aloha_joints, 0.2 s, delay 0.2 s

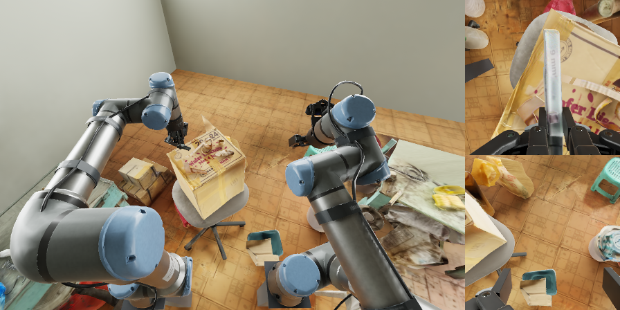R joints -72 -54 -113 -76 82 15, 377 -337 530, 47 0 -88, 0 -100 0, 87. L joints -88 -89 -94 -87 90 -62, 488 162 426, 0 1 -100, 89 -45 0, 17. Camera -109 -67 1075, 64 0 -77, -1 -100 -1
[-1.539, -1.554, -1.641, -1.518, 1.579, -1.086, 0.19, -1.252, -0.951, -1.967, -1.329, 1.423, 0.269, 1.00]

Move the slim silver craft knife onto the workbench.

[-1.268, -1.775, -1.605, -1.331, 1.579, -1.024, 0.01, -1.252, -0.951, -1.967, -1.329, 1.423, 0.269, 1.00]
